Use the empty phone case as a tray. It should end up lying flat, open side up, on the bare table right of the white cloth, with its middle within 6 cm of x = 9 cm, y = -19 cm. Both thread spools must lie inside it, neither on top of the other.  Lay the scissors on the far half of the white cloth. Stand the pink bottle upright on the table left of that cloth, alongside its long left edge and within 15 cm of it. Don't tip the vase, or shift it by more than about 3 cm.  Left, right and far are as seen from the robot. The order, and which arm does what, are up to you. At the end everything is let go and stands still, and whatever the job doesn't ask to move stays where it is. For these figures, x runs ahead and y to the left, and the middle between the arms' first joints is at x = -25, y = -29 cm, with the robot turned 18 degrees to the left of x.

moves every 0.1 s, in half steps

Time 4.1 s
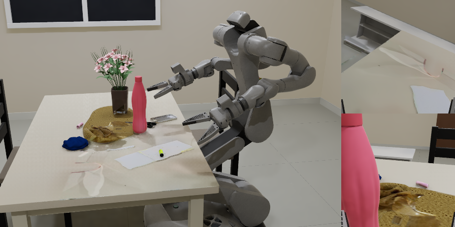C519 R475652762411534470467498594119e636614797 L522659639414539468455468583119e669614709

R508506526499496502500 L483500530496512505500
R513514553498494506500 L467502561491526507500
R524526579496492505500 L454506592486538510500e532506412
R530530592494490504500e504476542 L443504611485542512500e523520396
R528522576496490501500e501478549 L438500624485544512500
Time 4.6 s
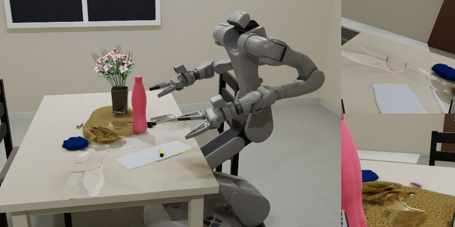C519 R479656778412529463461499592119e637611800 L512659659405530489480473594119e672616695

R525514549499490496500 L439498621485544512500
R516506521 L438494618486540510500
R506504506 L439492616487538508500
L441492617485534505500
L441494617486532503500
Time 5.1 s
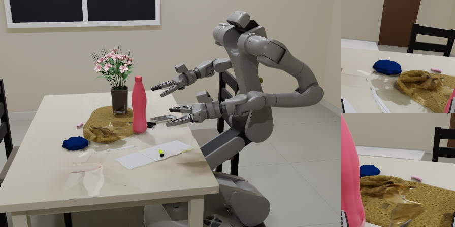C519 R481657782414530459457500590119e637609805 L497657690405524518514483598119e664630679

L439492614487530502500
L440490612485528501500
L441486610484526498500
Re501492509 L440484606482522498500
Re501492509 L440476595482518498500
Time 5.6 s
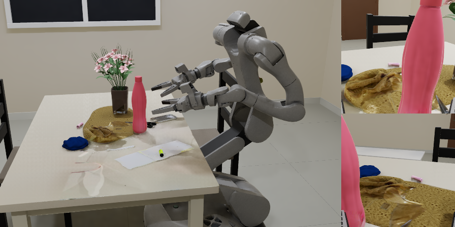C519 R481657782414530459457500590119e637608806 L484656720412529537536493593119e640647669

L443476588482516496500
L451478559486510497500
L460482534490504498500
L476492513
L489496500
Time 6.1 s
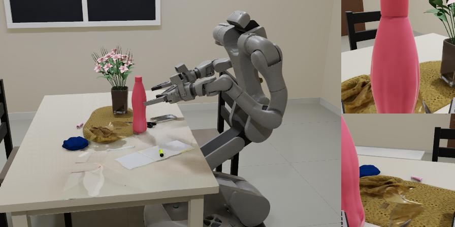C519 R481657782414530459457500591119e637608806 L476652733415535540543500590119e616655669

L496502494
L499504497
L499504497
L499504497
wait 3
L470512512
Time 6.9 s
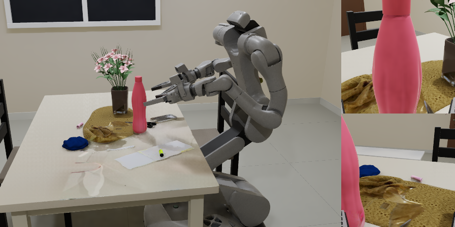C519 R481657782414530459457500591119e637608806 L476652732415535540542500591119e616655669

L439522527
L419522535
L414518537
L433512533
L452504527
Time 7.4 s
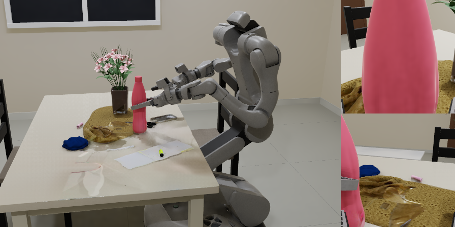C519 R481657782414530459457500591119e637608806 L458660740415536539542501591119e602656674

L477500517504500501460
L492494510504500501460
L500494506502500501460
L502496505502502501460
L502496505502502501460
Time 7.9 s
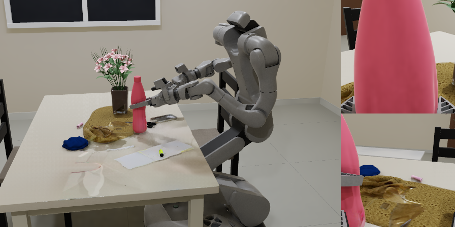C519 R481657782414530459457500591119e637608806 L456660741415535539542500591090e600656676

L501496503502500501460
L501478503
L501460503
L497452501
L496452499
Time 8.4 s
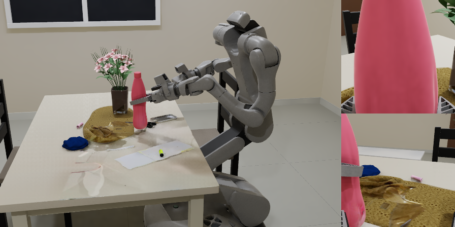C519 R481657782414530459457500591119e637608806 L457655742415535539542499591090e597656676

L497470497
L497486497
L499496496
L499498496
L499498497
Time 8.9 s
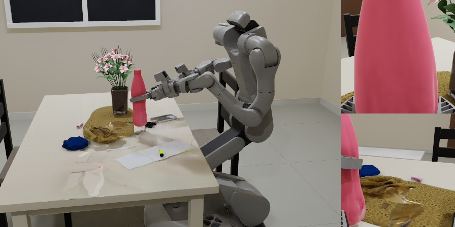C519 R481657782414530459457500591119e637608806 L456651742415535539542499591090e595656677

hold
hold
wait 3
L510490474
L517480447
L525484420
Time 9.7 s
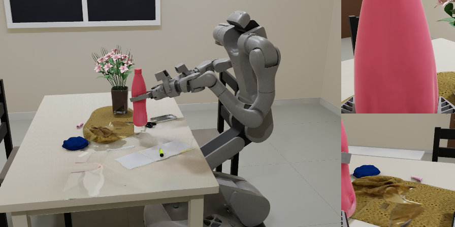C519 R481657782414530459457500591119e637608806 L458648734414534538541500591090e597656673

L533490414
L537498409
L539502410
L539504410
L538504412
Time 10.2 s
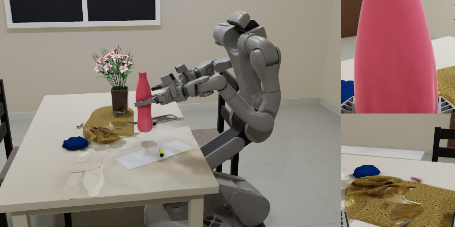C519 R481657782414530459457500591119e637608806 L466647709414535538541500591090e608654661

L538504414
L538504414
L535506415
L535506415
L536510413
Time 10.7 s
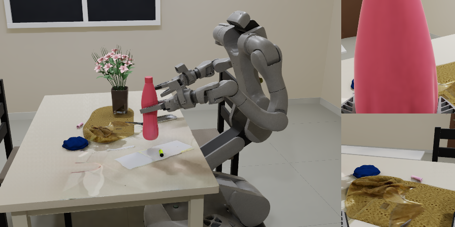C519 R481657782414530459457500591119e637608806 L474647685414534538541500591090e622650653

L537512411
L534514412
L534514412
L533516410
L533516410
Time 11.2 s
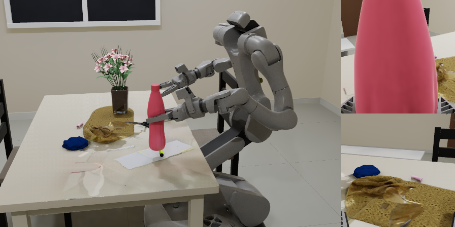C519 R481657782414530459457500591119e637608806 L483649661414535538541500591090e631646649

L533518410
L533520410
L530524411
L530526413
L523526432e524464464
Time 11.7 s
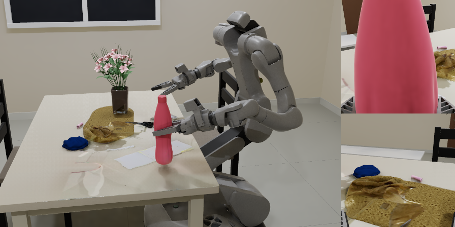C519 R481657782414530459457500591119e637608806 L490655639415535539541500591090e636641645

L517526449e524462464
L514528467
L509522482
L504508495500500500532
L502502501500500500532e508488490
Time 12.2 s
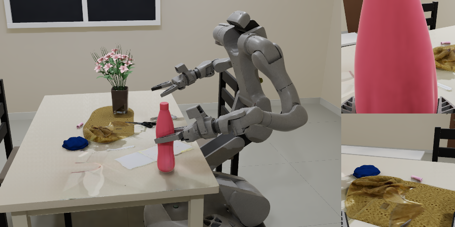C519 R481657782414530459457500591119e637608806 L492659633415535538541500591103e639637641

L500500500500500500529e506488489
L501500503500502500505
hold
hold
hold
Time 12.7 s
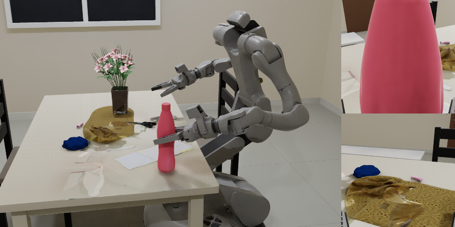C519 R481657782414530459457500591119e637608807 L492659633415535539542500591119e640636640

hold
hold
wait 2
R515512518505494491500 L533496484
R529526536511486483500 L564492470
R553556536518480468488 L594498458
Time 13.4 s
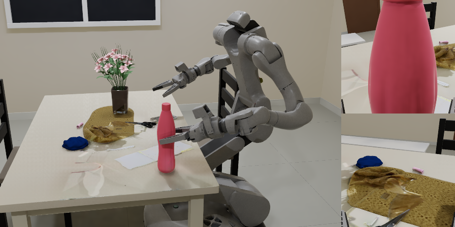C519 R485660787419539456452499588116e636605812 L500657628415535539542501591119e644633641

R568576531523476459488 L610502455e579442512
R573576505523476459490 L584508467503498499500e570440502
R568568482524480464500 L554518479
R549552477518488475500e484492532 L524510492
R530540483510492484500e489510513 L510502497e519470490
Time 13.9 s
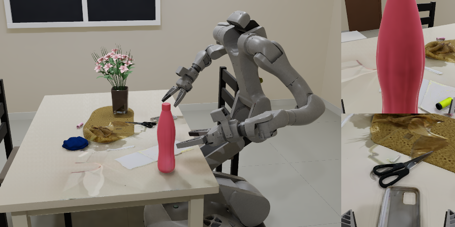C519 R499676787441567455440500580102e632597827 L514658622414534539541500591119e655625642

R509522493504496495500 Le515472488
R499506496 L504506499
hold
hold
hold
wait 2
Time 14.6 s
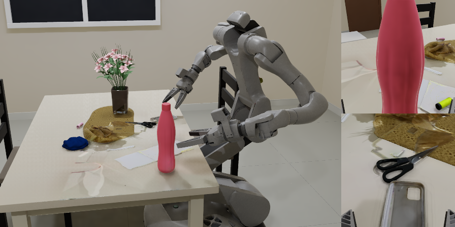C519 R500678786442568455439500579102e630600827 L515658622414535539541500591119e656622640

hold
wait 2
R474526489
R448550475503496499500
R445562469500492500500
R456564475499492502500
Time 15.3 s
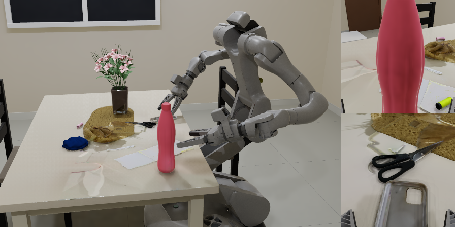C519 R493688782444569454436500577102e622609832 L515658622415535539541500591119e656622640

R474548489
R483530494
R492514497499500502460
R495502496499500502460
R497498497499500502460
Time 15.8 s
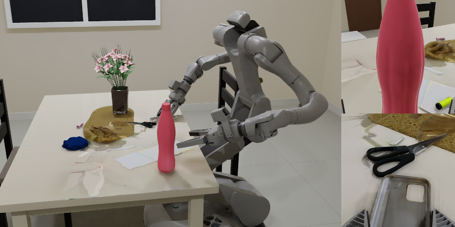C519 R490694782444569453436500576071e618613833 L515658622415535539541500591119e656622640

R499498497500500500460
R499498497500500500460
R499498497500500500460
R500478500
R504456501
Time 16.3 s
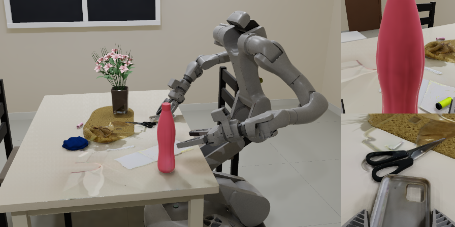C519 R489691782444568453435499576071e618613833 L515658622415535539541500591119e656622640

R510446502
R515448501
R511470500
R509494499
R506502500
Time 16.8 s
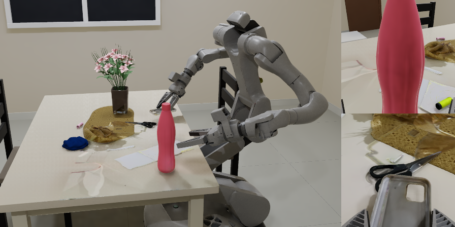C519 R490683782444568453435499576071e620610834 L515658622415535539541500591119e656622640

R506502500
R506502500
R506502500
R504500499
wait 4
R479474488500494500490
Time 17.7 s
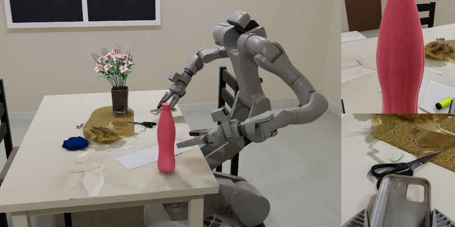C519 R490682782445569453435500576071e617611835 L515658622415535539541500591119e656622640

R458448474500488500490
R438438437499482502490
R428442410499478502490
R438454390501482504490
R451466382502488507490
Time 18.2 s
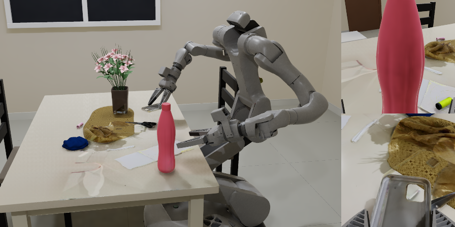C519 R479672763453569446426502567071e592624842 L515658622415535539541500591119e656622640

R477480375501492504490
R485488382502498505490
R493494395502502507490e419552464
R495494407499504508490e441536468
R507510417500506506490
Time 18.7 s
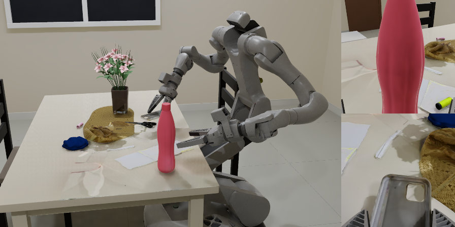C519 R481674737452570447426501567071e572638833 L515658622415535539541500591119e656622640

R511514417499506504490
R518522415499508504490e480534456
R519528411499510504490e485526465
R522542423499510504490
R516550431499510504490
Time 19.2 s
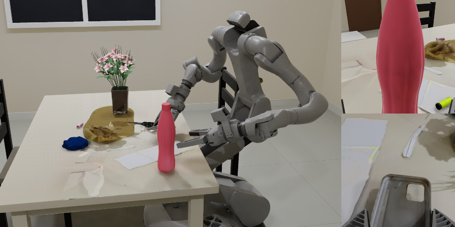C519 R490685716449570450430500572071e571646823 L515658622415535539541500591119e656622640

R508548454499508504490
R499540472499506504490
R496530488
R493522495
R492508499499502502521
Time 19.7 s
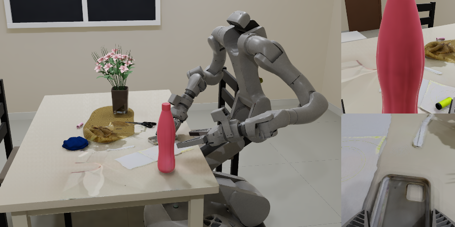C519 R491694710446569451432500574071e574647821 L515658622415535539541500591119e656622640

R494502500499502502521e508502495
R496498501499500502520e508502495
R500500500500500500505
R495500502
R495500502
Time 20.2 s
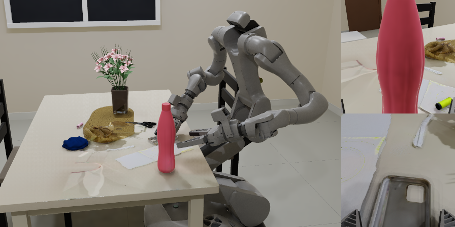C519 R491694710446569451433500574090e575647821 L515658622415535539541500591119e656622640

hold
hold
hold
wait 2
R491462501497506503500
R484426503494510506500
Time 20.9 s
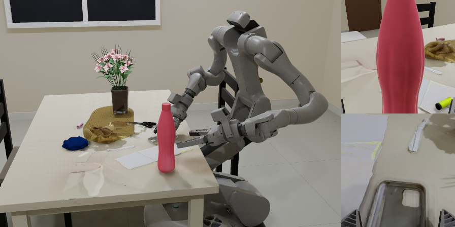C519 R489689711443567452435499576090e576648818 L515658622415535539541500591119e656622640

R437426505488528515500
R395446509484544520500e542524426
R370468519488548517496e534530400
R370484523490546511500
R364488534494544506495
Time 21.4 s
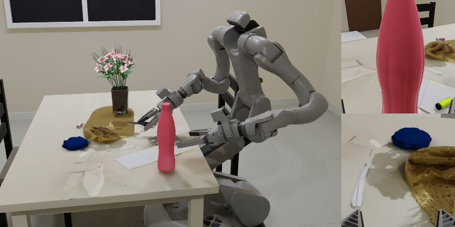C519 R462681717421555472465498594086e580654799 L515658622415535539541500591119e656622640

R362488539495540502500e472520366
R361486548498540499500e460510352
R375494544498538495500
R373488552496536492495
R371486557497534490495e405470368
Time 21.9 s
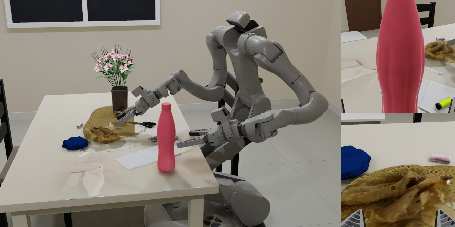C519 R429680732418557500499498600080e565654769 L515658622415535539541500591119e656622640

R372486554496532488500e395452366
R379488547495530485500
R382484549495528485500
R387482553497526486500
R414486537497518490500
